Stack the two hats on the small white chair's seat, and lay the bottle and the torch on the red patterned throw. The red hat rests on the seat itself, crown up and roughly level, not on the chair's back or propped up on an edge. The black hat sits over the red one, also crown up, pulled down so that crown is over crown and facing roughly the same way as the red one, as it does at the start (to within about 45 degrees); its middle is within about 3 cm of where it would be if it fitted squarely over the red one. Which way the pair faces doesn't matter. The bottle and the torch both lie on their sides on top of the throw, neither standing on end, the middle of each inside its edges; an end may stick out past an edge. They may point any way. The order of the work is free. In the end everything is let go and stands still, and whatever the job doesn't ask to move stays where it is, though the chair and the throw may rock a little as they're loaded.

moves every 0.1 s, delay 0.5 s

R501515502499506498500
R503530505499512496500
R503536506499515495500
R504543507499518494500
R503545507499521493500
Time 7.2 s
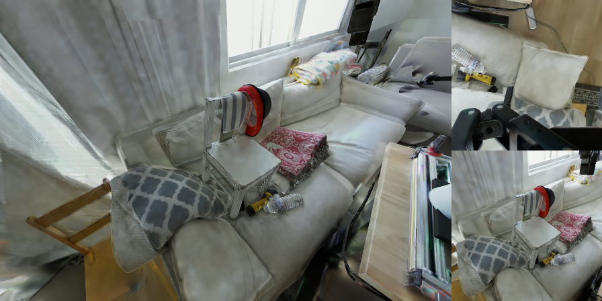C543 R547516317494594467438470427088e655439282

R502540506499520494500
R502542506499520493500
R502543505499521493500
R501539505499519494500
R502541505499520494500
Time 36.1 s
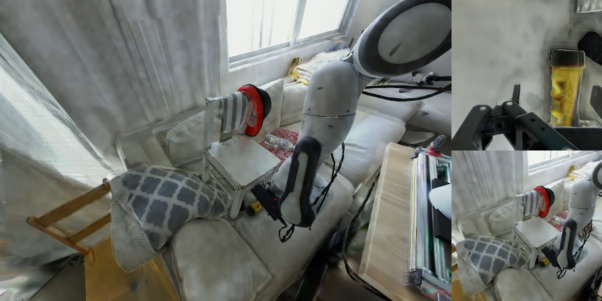C543 R532678335475597505448482584076e577519335

R501497500
R502497500
R502497500
R502497500
R501497500
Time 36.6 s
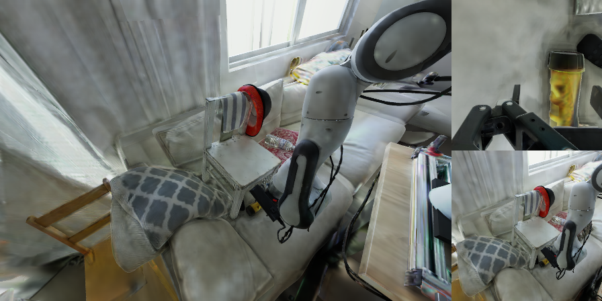C543 R531679336474596506448481583076e578522335

R501497499
R497509507501499502500
R492522514501497505500
R491527517502497506500
R489536520501498507500
R489539521502498507500
R488539519502498507500
R489533515502498506500
R490530512502499505500
R491526509501499503500
R491523507
R493521506
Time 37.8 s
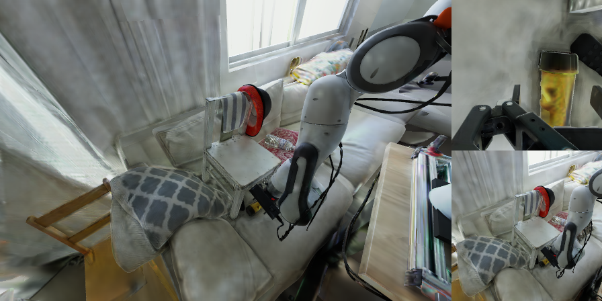C543 R529688342468595506446477581076e581530339

R494520504
R496517503
R496517502
R496518502e502517495
R497516501e502515495
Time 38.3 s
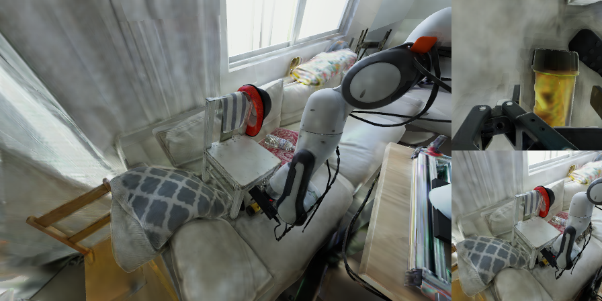C543 R527693345466594507447474581076e583538339

R498516501
R499515501
R499513499
R499512499
R499511499
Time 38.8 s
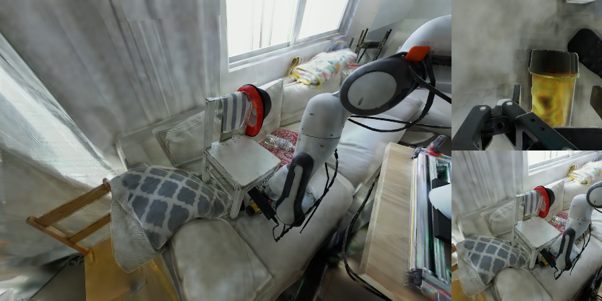C543 R526696346464593507447473580076e583541339

R499511499
R499510499
R500509500
R500507500
R500504500
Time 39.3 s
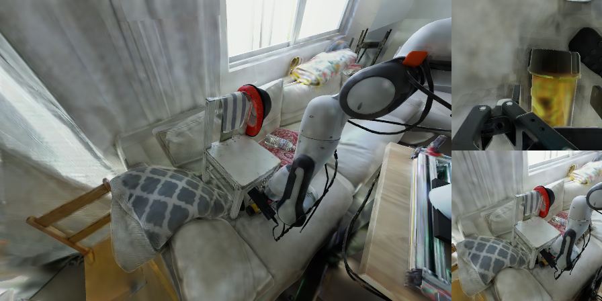C543 R526697346464593508446473580076e584542338

hold
hold
hold
hold
hold
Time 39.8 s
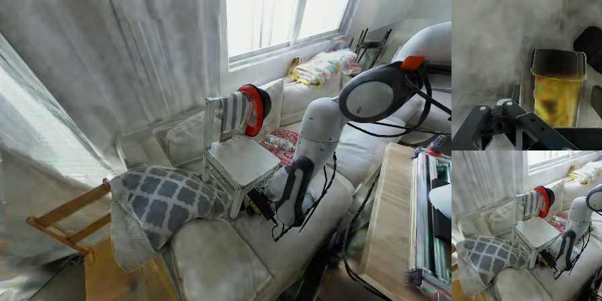C543 R526700346465593507446474580076e584544338

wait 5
R501499500500500500460
R501499500500500500460
R501499500500500500460
R501499500500500500460
R503498499500500500460
R503498499500500500460
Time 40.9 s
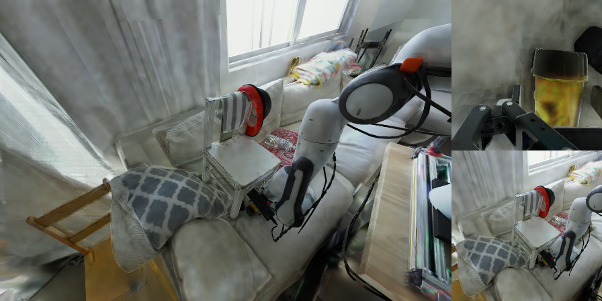C543 R525700346465593507446474580073e584544338

R503498499500500500460
R503498499
R503498499
R503498499
R502498499
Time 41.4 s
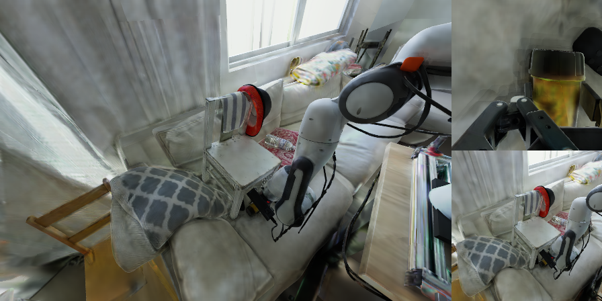C543 R525699346465593507446474580054e584544338

R502498499
R502498499
R502498499
R502498499
R502498499
R502498498
R502499498
R501500498
R501500498
R501501498
R501501498
R500501498
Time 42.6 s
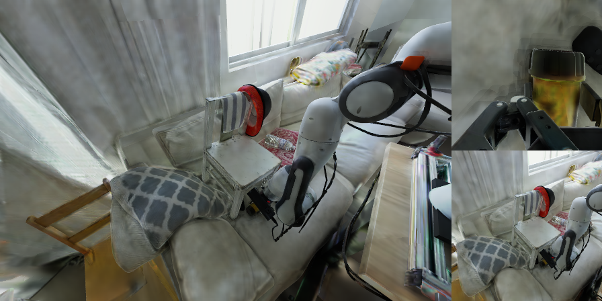C543 R526699346465593507446474580054e584544338

R500501498
R500501498
R501497497499501501490
R501493496498501503490
R502490494497500504490
R502488493495500505490
R503487491495498505490
R504486489494497505490
R505487488495496505490
R505488487495495505490
R505489488496494504490
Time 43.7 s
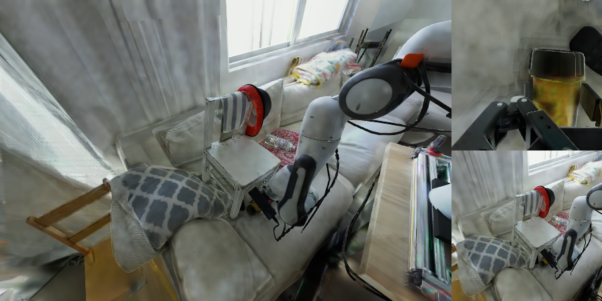C543 R526697346462592506447473580054e586543341

R505490488496493504490
R504491491496493504490
R504491493496493504490
R505491493495493503490
R506492492495492501490e522495517
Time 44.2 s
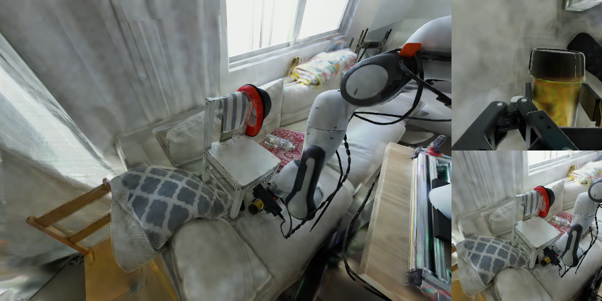C543 R529692343455589498444474579054e594541350

R506494491494491499490
R507496490495490497490
R506500490496491495490
R506504490498492494490
R504508490499494493490
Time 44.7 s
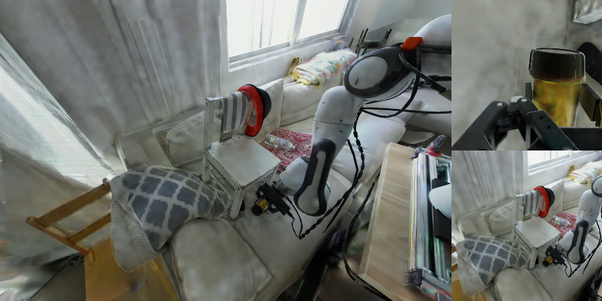C543 R531688341451587491439473574054e601540356

R503511490500495491490
R502513490501496490490
R501515490502498489490
R501516491502500489490
R500516492503501489490
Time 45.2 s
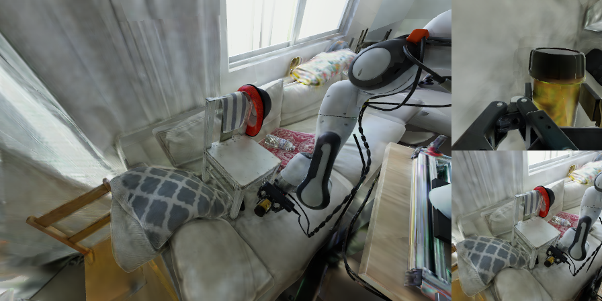C543 R533687339454588485432476569054e603538358

R500516492502502489490
R500516492502503489490
R500515492502504490490
R499514491502505490490
R499514490502506491490
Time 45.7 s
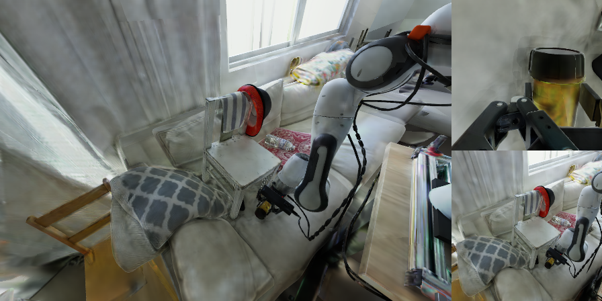C543 R534689337462592487427479565054e596535353

R499513489502507492490
R499512486501509493490
R499511483500511494490
R497508489501509495490
R493505497502509497490
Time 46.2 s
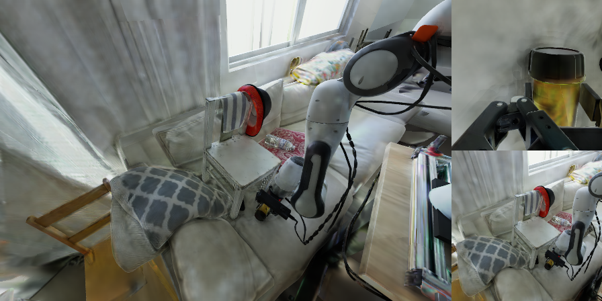C543 R533692337470595493426481564054e585533344

R493503501503509498490
R492501504503508499490
R492500504504507498490
R493500504505507497490
R493500504505505497490
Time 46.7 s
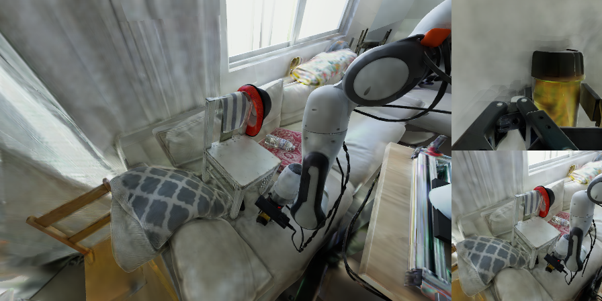C543 R536694330475597495431486571054e580532337

R492500504504503498490
R492500504503502499490
R492501504
R492501504
R491501504
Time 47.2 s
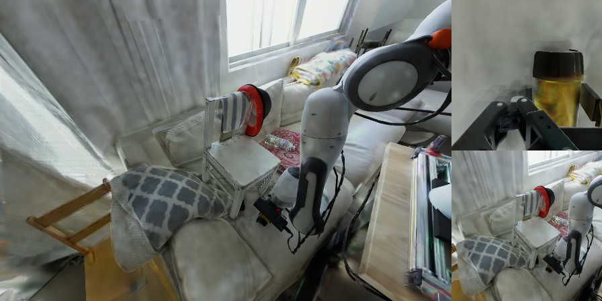C543 R536694329478598499436487576054e577532332

R491501504
R492501504
R493501504
R495501504
R497501503
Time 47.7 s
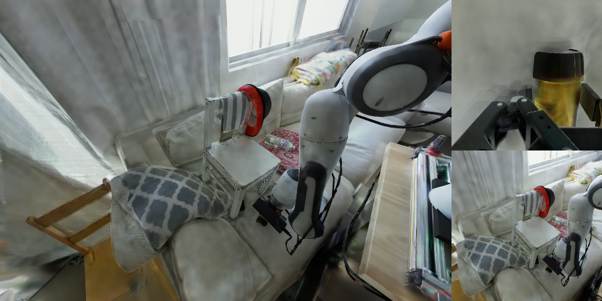C543 R536694330479598501437486577054e574531329

R499501502
hold
hold
hold
hold
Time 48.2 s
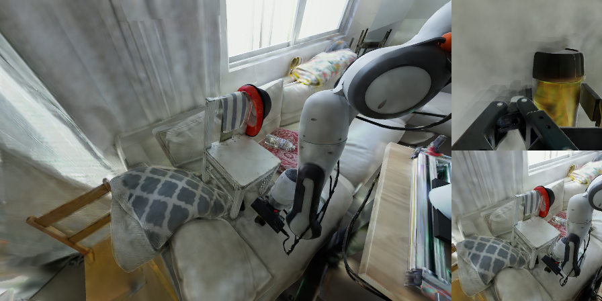C543 R534694330479598502437485576054e574531327

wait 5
R501501499500500500514
R501501499500500500514
R501501499500500500514
R501501500500500500509
hold
hold
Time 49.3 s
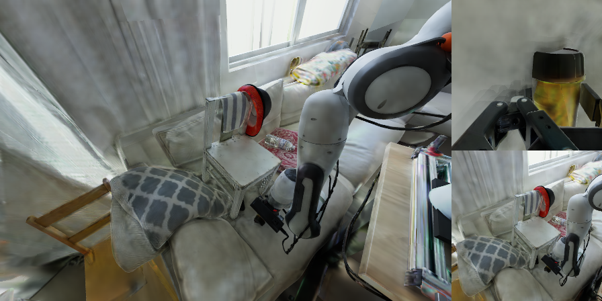C543 R534694331479598502437485576057e574531328

hold
hold
hold
hold
hold
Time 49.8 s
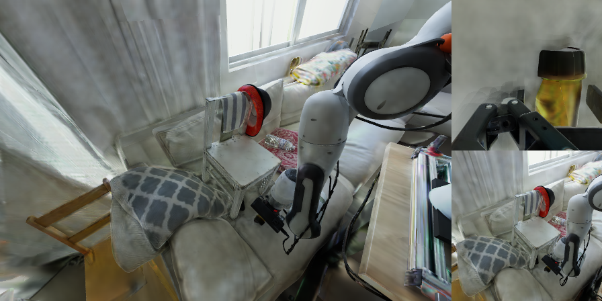C543 R534694331479598502438485577068e574532327

R506501505502501498500
R514503510503502496500
R519504514504503494500
R521504513505503493500
R519503510504503493500
R513501505503502494500
R510500503502502495500
R509500504502503496500
R509499505502503496500
R510499506502503495500
R510499506502503495500
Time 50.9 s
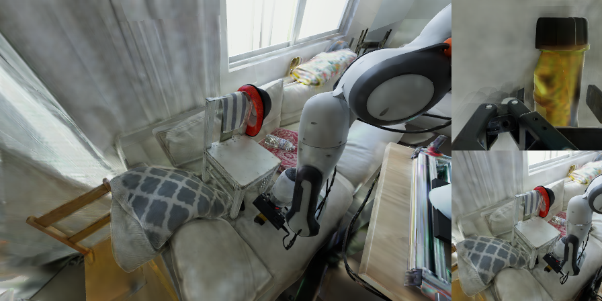C543 R540696336485599507439485578068e572532325

R508499505502503496500
R505498503502502497500
R503497501501502498500
R502497500
R502497500
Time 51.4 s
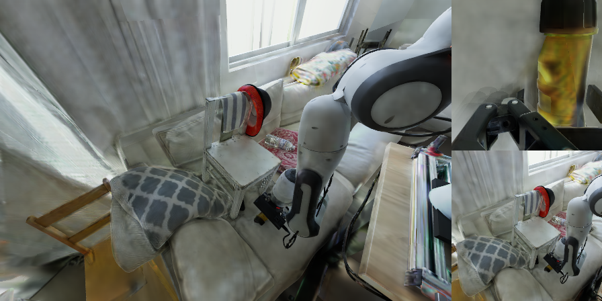C543 R544697338490599510440486579068e571532322

R502497500
R502497500
R501497499
R501497499
R501498499
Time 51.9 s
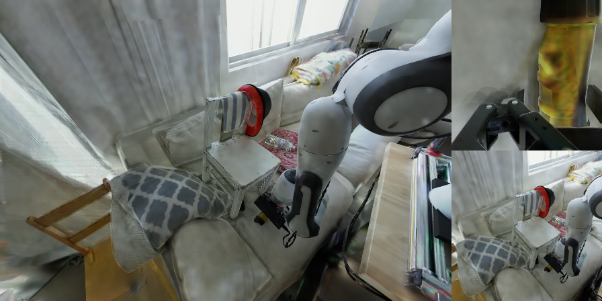C543 R545697339491599511441486579068e570532320

R501498499
R501498500
R502499500
R502499500
R502499499
hold
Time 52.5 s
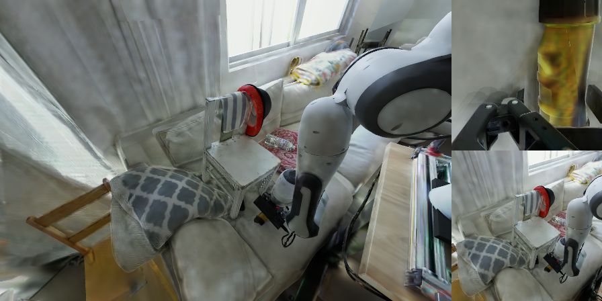C543 R544697339492599511441486580068e570531319

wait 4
R500500500500500500460
R500500500500500500460
R500501500500500500460
R501501499500500500460
R501502499500500500460
R501502499500500500460
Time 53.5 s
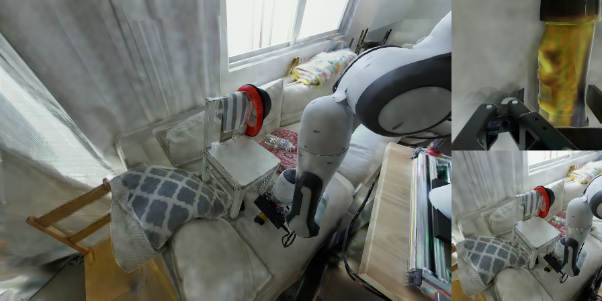C543 R545696339492599511441487580066e570531319

R501502499500500500460
R501502499
R501502499
R501502499
R501502499
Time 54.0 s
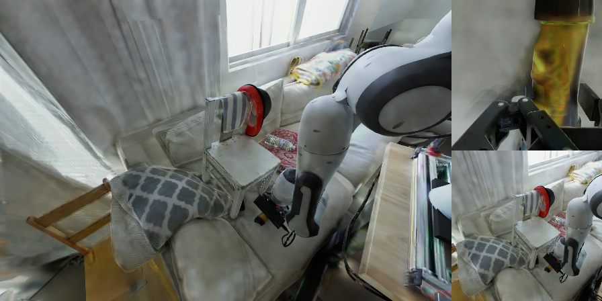C543 R545696339492599511441486580053e570530319

R503479496
R506457492
R507435490498499500490
R503416489497497501490
R498427493498498501490
R500422496497497501490
R505420498497496501490
R517419506496496500490
R526417515496495499490
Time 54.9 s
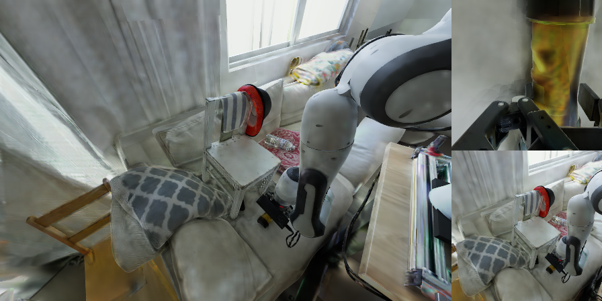C543 R548688336494599510441489580052e570522319

R521435515496496499490
R523448521497496499490
R523461524498496499490
R525468529498495499490
R518475526499495500490
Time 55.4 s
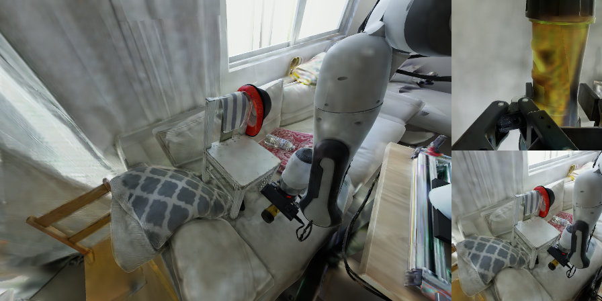C543 R553663336495600507439491579052e573499322

R519478531500496500490
R520479534500496500490
R523480538501496499490
R517481533501496500490
R518481535501496500490
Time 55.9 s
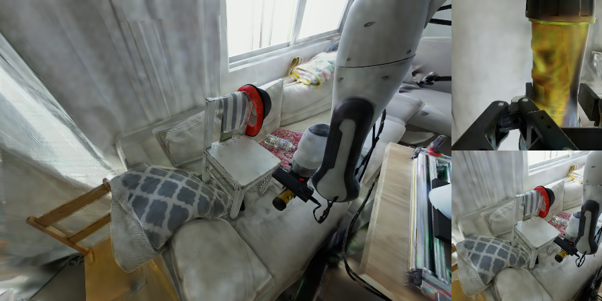C543 R563654342498600505438495578052e581487328

R519481536501496500490
R522480539501496500490
R517481534501497500490
R518481537502497500490
R518481539502496500490
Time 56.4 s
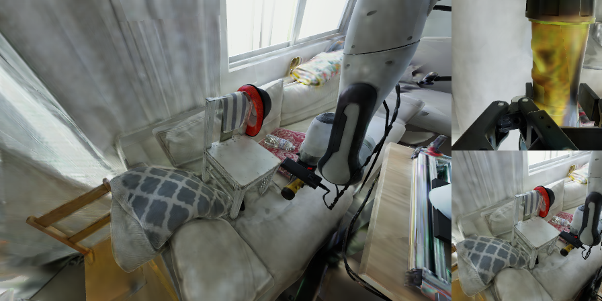C543 R574652352500600505437496577052e587484334

R521481542503496500490
R516483536502496500490
R516484539502496500490
R515485542502496500490
R515486549503496500490
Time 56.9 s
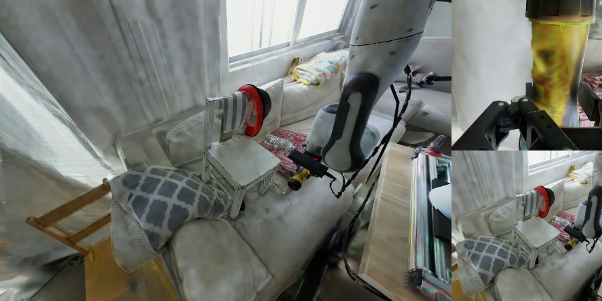C543 R584650363503600507436496577052e592482340

R510487544503496501490
R508489549503495501490
R507491551503495501490
R508493557503495501490
R505494550503495501490
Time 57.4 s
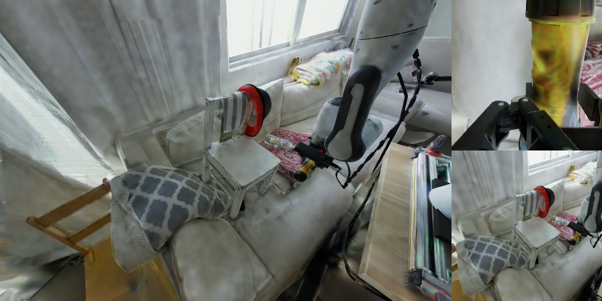C543 R594648373505599509435496576052e597481344

R505496553503495501490
R506499554504494501490
R507501559504494500490
R505502552504494500490
R505509552504494501490
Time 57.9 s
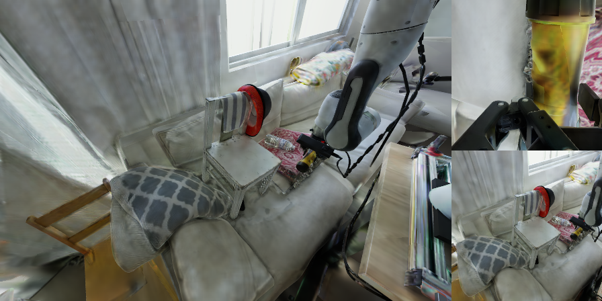C543 R600647388505599512434494575052e603481349

R504516552504494501490
R504520552504494501490
R501526545504495501490
R497528536503495501490
R493527528502496501490
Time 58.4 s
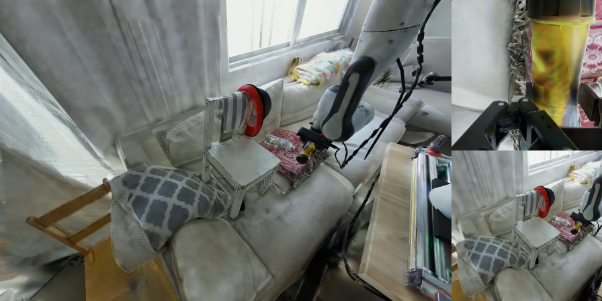C543 R604648400505599514432493573052e608484354

R490524524502496502490
R490519522502496502490
R490513522502497502490
R492508521503497502490
R492506520503497502490
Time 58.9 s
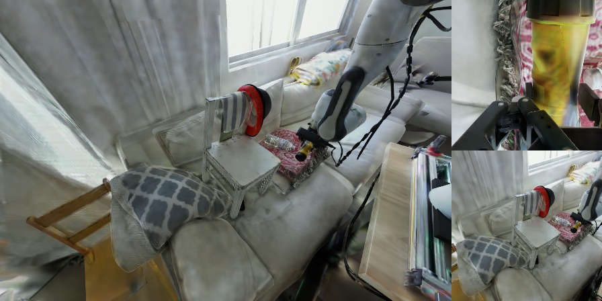C543 R607658410505599516430492571052e610494359

R492505518502497502490
R492506518502497502490
R492506517502497503490
R492504517502497503490
R493502516503497503490
